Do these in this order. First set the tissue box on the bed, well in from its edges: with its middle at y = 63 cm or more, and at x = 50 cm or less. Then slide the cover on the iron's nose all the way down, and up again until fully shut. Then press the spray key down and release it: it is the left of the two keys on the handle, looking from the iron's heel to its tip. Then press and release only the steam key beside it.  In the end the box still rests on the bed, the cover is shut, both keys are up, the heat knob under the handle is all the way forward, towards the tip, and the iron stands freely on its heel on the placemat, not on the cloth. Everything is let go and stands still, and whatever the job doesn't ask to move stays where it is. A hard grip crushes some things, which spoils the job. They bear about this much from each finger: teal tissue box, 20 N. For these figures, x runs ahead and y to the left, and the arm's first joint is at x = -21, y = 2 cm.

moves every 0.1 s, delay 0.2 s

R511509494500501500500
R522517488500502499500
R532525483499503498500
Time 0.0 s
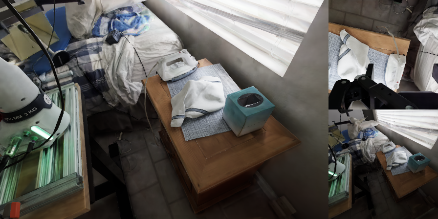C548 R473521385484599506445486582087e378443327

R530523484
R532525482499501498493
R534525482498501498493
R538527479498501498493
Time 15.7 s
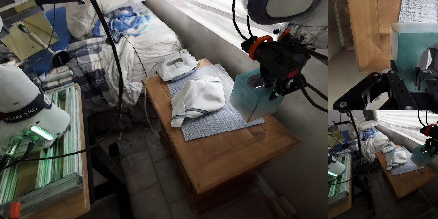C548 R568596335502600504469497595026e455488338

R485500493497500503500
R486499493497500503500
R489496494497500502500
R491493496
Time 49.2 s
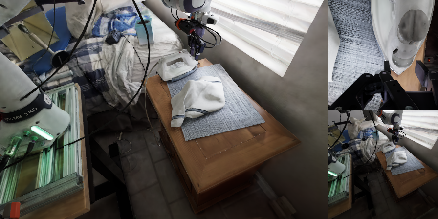C548 R525622446489599494460501592043e445509381

R474459476503502491490
R468473471501502492491
R471484471500502493500
R473491474499502495500
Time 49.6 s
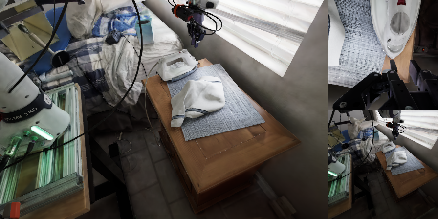C548 R525610447496600499460499592026e442496379

R478495478499502497500
R482496481498502497500
R485496484498502497500
R487496486499502497500
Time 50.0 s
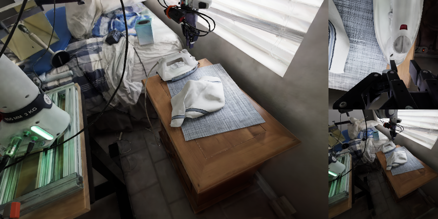C548 R517608441498600500460499592026e437485377

R488495487499502497500
R488494487499502497500
R490493488499502497500
R492493490499502497500
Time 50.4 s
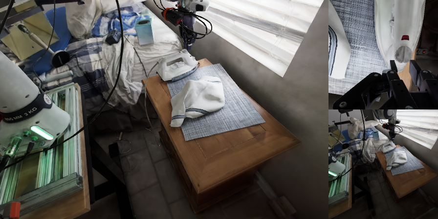C548 R515609440498600500460499592026e436483376

R494492492499502497500
R495492492499502497500
R496493493499502497500
R496493493499502497500
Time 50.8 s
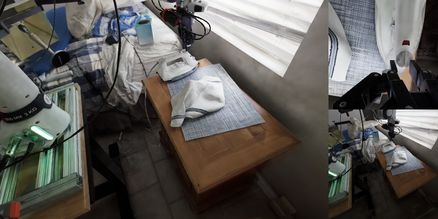C548 R514609439498600500460499592026e436482376

R496494493498502498500
R496496493
R498498495
R500500497
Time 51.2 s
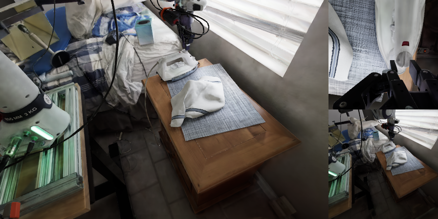C548 R513608438500600500462500592026e435480375

R501502499
R502502500
R502502501
R502502502
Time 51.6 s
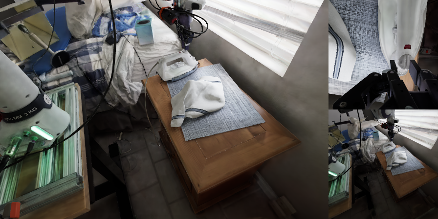C548 R512607437500600498462502593026e434479375

R502502502
R502502502
R502502502
R502502502
R502502502
R502502502
R502502502
R502502502
R502502502
R502502502
R502502502
R501501501
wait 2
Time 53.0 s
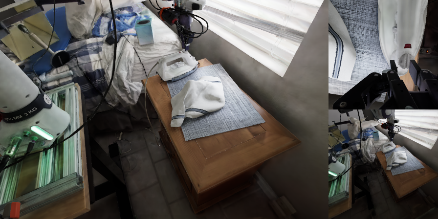C548 R513608437501600498462502593026e434479375

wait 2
R500505500500499500500
R501509500
R501510500
R502512501
R502512501
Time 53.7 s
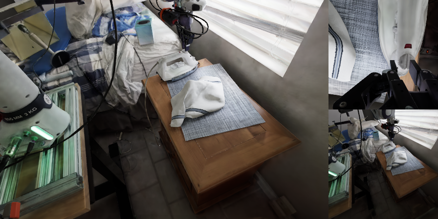C548 R513609437500600498462502593026e434480375

R502511501
R502511501
R502512501
R502512501
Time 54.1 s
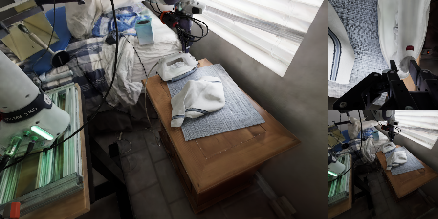C548 R513611437500600498462502593026e435482376

R501511501
R501509501
R501507500
R501506500
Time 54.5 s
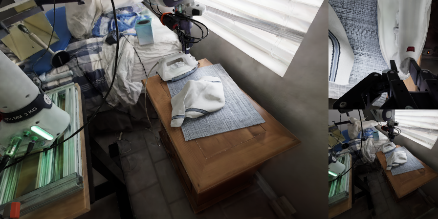C548 R513613437500600498462502592026e435482376

R501506500
R501506500
R501506500
R501506500
R501506500
R501506500
R501499500
R501492501500498501500
R501486501
R500481500
R496481502
R492482505
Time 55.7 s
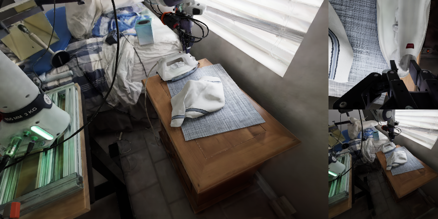C548 R514612439501600499462502592026e435482376

R489486507
R487489509
R488493507
R490496504
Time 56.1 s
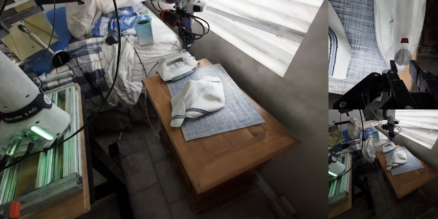C548 R514610441501600499461501592026e435482377

R493500501
R494504499
R495503499
R496504499
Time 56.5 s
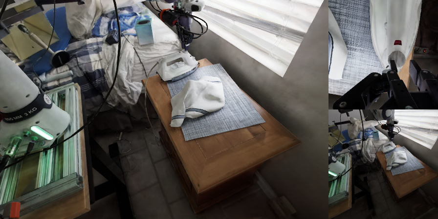C548 R513610442501600499460501592026e435483377

R496506499
R496507499
R496510499
R496511499
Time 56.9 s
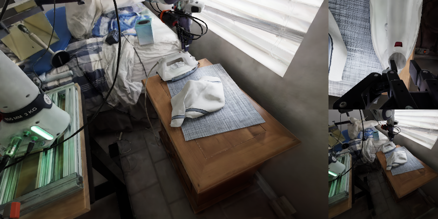C548 R512611442501600499460501592026e435483378

R497509500
R497507500
R497506499
R497506499
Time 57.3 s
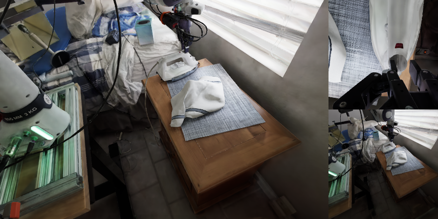C548 R512613442501600499460501592026e435484378

R497506499
R496505499
R496505499
R496505499
R496505499
R497505499
R497505499
R497495499
R497484500
R493479497503501502507
R488475494506501504507
R479479487513501507521
R470485480519501510515
R462491474523500512529
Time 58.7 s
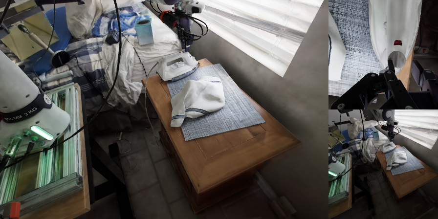C548 R513611443500600502461498592033e436483375

R459493470524499512516
R459492472524499511528
R461491476524499511516
R464498485519499508518
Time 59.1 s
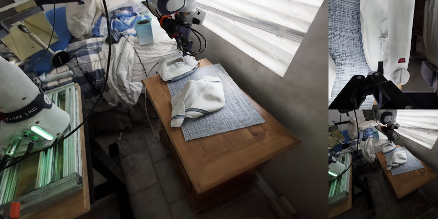C548 R506614437488596526464472589062e441479364

R467506492513499505505
R471516503507499502500
R475524513504499500500
R481520515503499500500
